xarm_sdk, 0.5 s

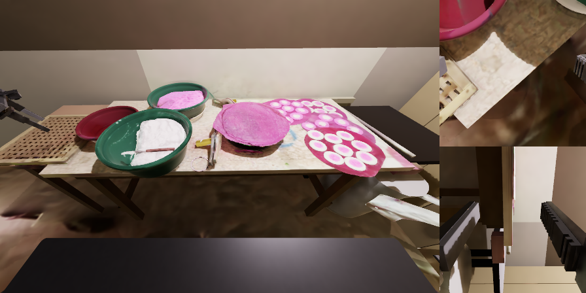R 205 -684 -3, 100 8 0, 0 0 100, 45. L 551 624 243, 26 -22 -94, -65 -76 0, 92. Base. Head 0 45. Camera 143 -1 537, 70 0 -71, 0 -100 0
right.set_servo_cartesian([204.7, -684.4, -3.1, 90.0, 0.1, 94.5])
right.set_gripper_position(419)
left.set_servo_cartesian([551.4, 623.8, 243.4, 180.0, -20.2, -40.5])
left.set_gripper_position(850)
base.move(0.0, 0.0, 0.0)
head.move(0.0, 44.9)

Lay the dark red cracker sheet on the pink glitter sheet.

right.set_servo_cartesian([204.5, -684.5, -3.2, 90.1, 0.1, 94.4])
left.set_servo_cartesian([551.2, 623.7, 243.4, 179.8, -20.1, -40.4])
base.move(24.4, 0.6, 0.1)
